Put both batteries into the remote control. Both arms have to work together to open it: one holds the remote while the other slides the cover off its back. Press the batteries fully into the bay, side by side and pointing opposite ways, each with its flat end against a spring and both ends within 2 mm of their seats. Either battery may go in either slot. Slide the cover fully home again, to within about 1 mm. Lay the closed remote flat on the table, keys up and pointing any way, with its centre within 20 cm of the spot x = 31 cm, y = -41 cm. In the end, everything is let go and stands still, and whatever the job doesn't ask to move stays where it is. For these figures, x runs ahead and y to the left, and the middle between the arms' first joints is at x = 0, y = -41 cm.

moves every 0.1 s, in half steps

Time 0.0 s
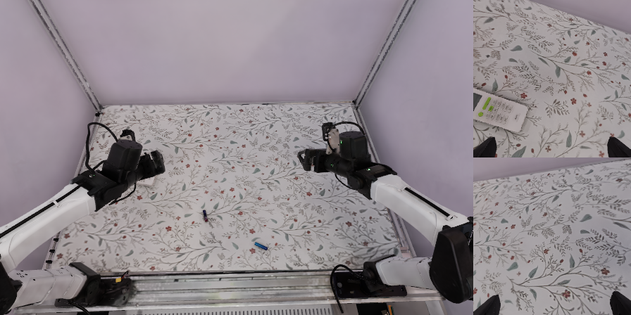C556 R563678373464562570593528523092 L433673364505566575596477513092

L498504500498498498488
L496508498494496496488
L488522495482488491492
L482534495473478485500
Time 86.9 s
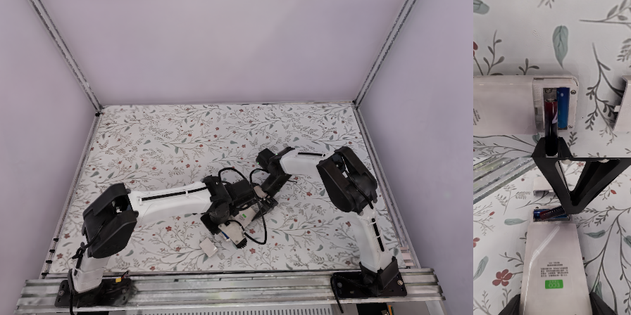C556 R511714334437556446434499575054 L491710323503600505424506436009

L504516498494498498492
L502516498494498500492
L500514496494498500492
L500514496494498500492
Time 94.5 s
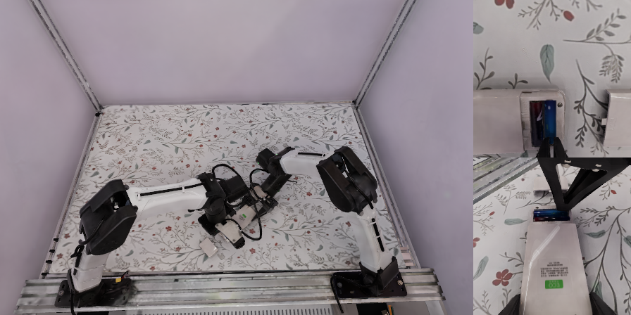C556 R511714334437556446434499575054 L490712319511599490424501434002

L511464513504500492500
L511464513504500492500
L510468510504500494500
L508472506504500494500
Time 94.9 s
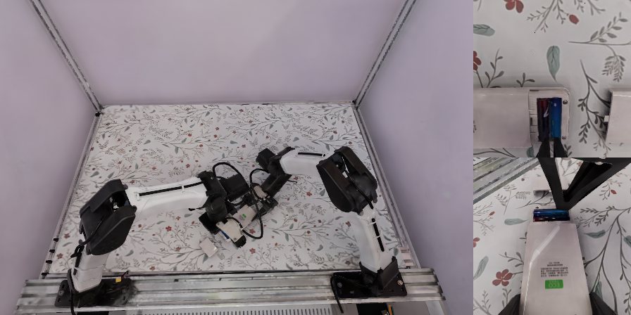C556 R511714334437556446434499575054 L491710320512599490424503434002

L506478504
L502484502
L502484502
L502488502
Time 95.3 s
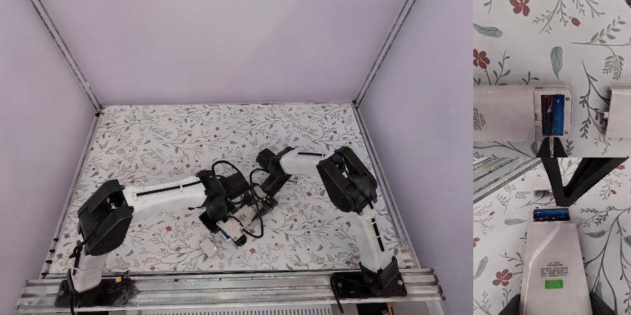C556 R511714334437556446434499575054 L492708320513599491425504435002

L500494500
hold
L498504500
L498506500
L498506500
L498506500
L498506500
L498506498
L498506498
L498504498
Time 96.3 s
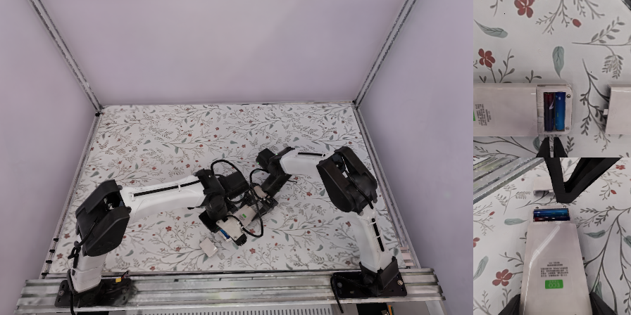C556 R511714334437556446434499575054 L492707321514599492425505435002

L494504496500500502540
L494502492498502502540
L491494488500500502540
L489486485502498500539
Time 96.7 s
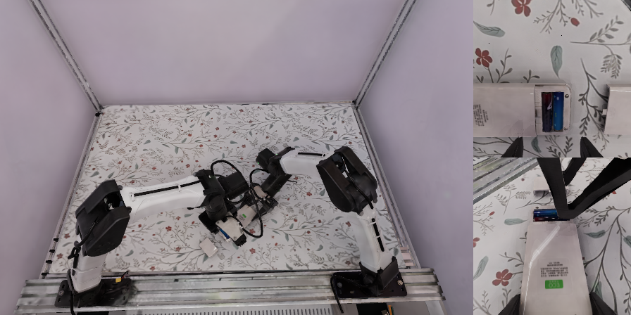C556 R511714334437556446434499575054 L491708320513599492425505435055

L490478490510478494533
L496470496519460487516
L504466498527430473500
L516462503532406459500
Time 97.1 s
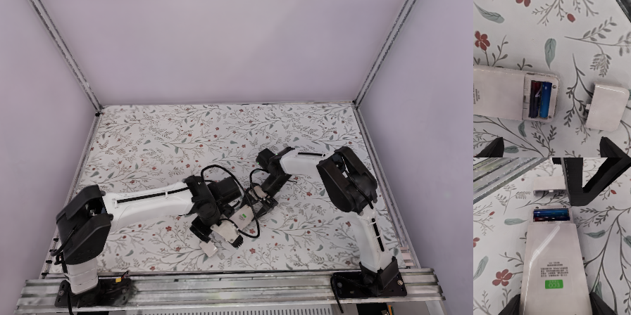C556 R511714334437556446434499575054 L487705318517599502438512423079

L518462501529384441500
L522458503527370427500
L520460499516368411500
L520458497509370400500
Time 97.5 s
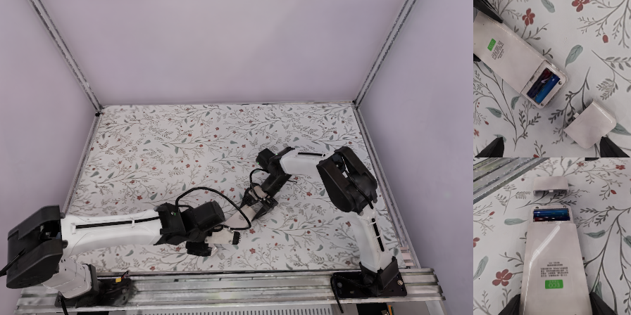C556 R511714334437556446434499575054 L485702314531592524482531406079

L516462495497378392500
L514462493491386385500
L514468491485402389500
L514472491483418395500
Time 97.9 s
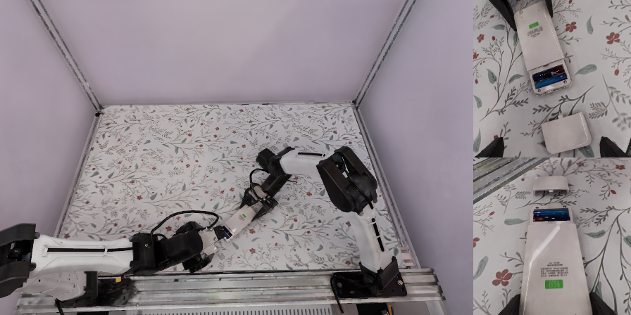C556 R511714334437556446434499575054 L481703308549574545546522414079

L518486495484440415500
L520498499487458433500
L524512507494476458500
L523526513499488476500
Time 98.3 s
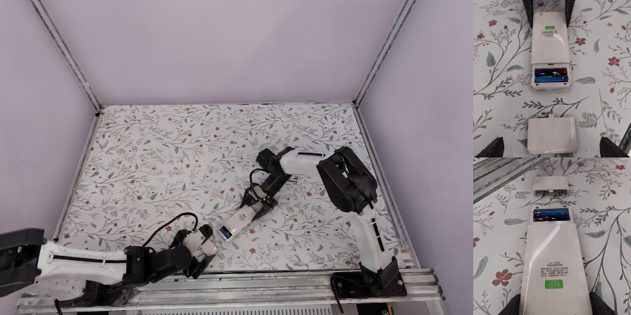C556 R511714334437556446434499575054 L480706307557565550564503424079

L521532515503492488500
L519530515502494492500
L517524513502496492500
L513520515502496492500
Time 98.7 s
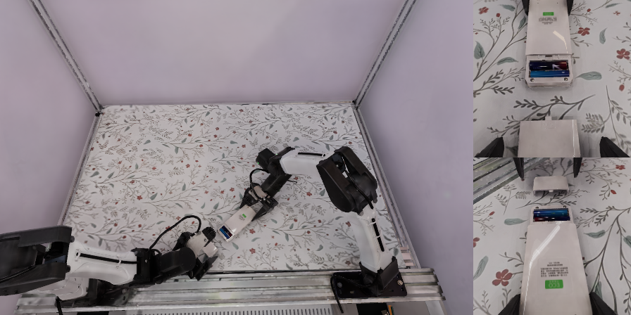C556 R511714334437556446434499575054 L481712307557565550565503424079

L509516512502496494500
L507514512502496496500
L505510512502496496500
L503508512502496496500
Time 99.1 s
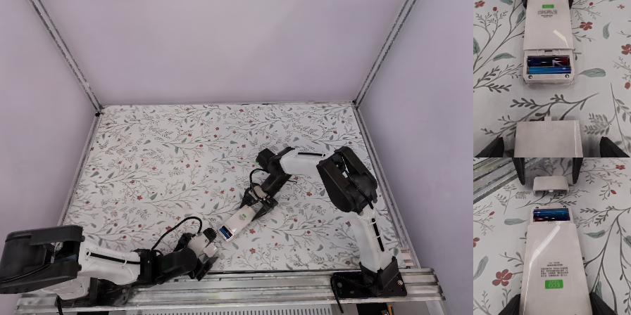C556 R511714334437556446434499575054 L481714307556566550565503424079

L503504512502496496500
L504504510502496496500
L504504510502496496500
L504504510502496496500
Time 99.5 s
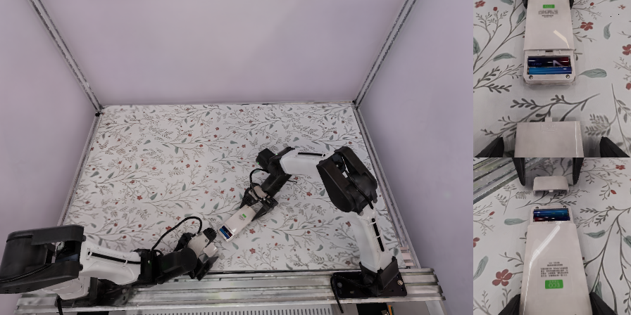C556 R511714334437556446434499575054 L481714307556566550565503424079

L504504510502496496500
L504502508
L502498508
L502496506
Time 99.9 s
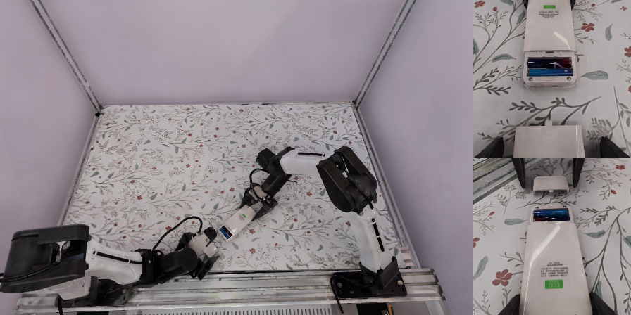C556 R511714334437556446434499575054 L482715308557565551565502424079

L500498504
hold
hold
hold
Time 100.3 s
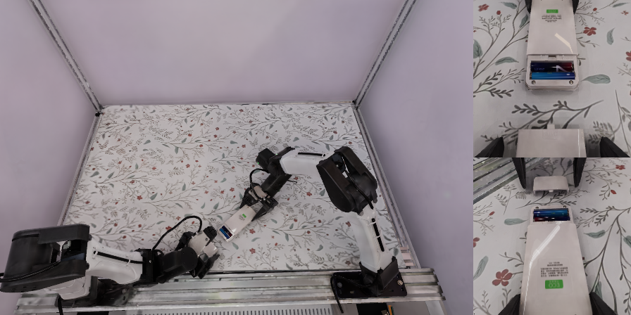C556 R511714334437556446434499575054 L482715309557564552566502425079

hold
hold
L498502498500500502460
L498502498500500502460
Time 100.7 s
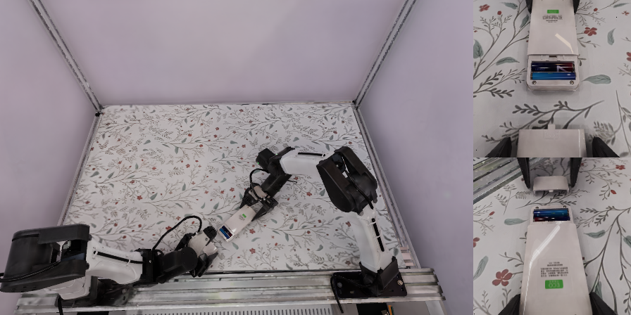C556 R511714334437556446434499575054 L482714309557564552566502425066

L498502498500500502460
L498502498500500502460
L498502498498500502460
L498502498498500502460
